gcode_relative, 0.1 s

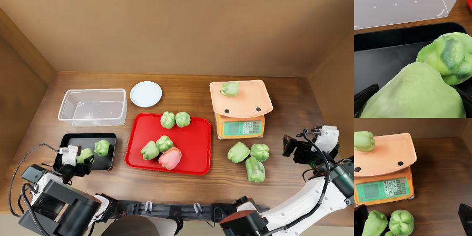R 229 -430 282, 84 -7 -54, -8 -100 0, 95. L 205 412 84, 78 -9 -62, -13 -99 -2, 75. Camera -4 -12 845, 48 2 -88, 3 -100 0

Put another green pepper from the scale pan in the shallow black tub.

T1 G91 G1 X0.0 Y0.0 Z0.0 A0.0 B0.0 C0.0 S96.0
T2 G91 G1 X0.6 Y3.8 Z-5.6 A-0.3 B0.6 C0.1 S68.5
